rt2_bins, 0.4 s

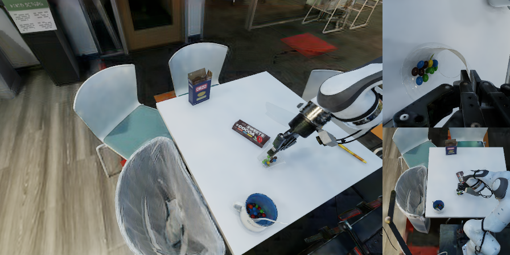R 497 116 91, -1 60 -80, -1 80 60, 8. Camera 286 562 672, 59 -29 -76, -43 -90 2

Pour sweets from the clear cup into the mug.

0 128 135 129 114 128 128 233
